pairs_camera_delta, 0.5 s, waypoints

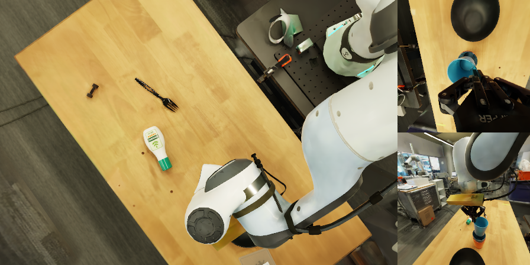R 47 152 957, 10 -4 99, -80 59 11, 3. Camera 1166, 1 -4 -100

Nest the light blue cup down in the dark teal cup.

position x=-3 y=+8 z=+29 rotation rx=+0.8 ry=+1.0 rz=+1.4 grip=-3
